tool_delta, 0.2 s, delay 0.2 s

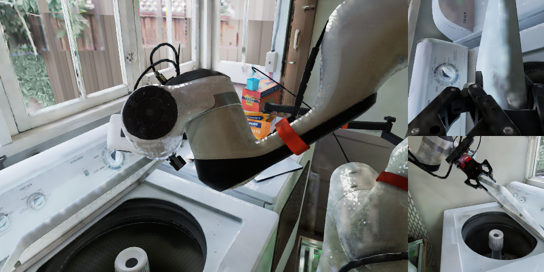R -101 324 590, -10 58 81, 66 65 -39, 46. Camera 606, 0 44 90, 100 0 0

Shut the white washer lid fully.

R503549500505509504501
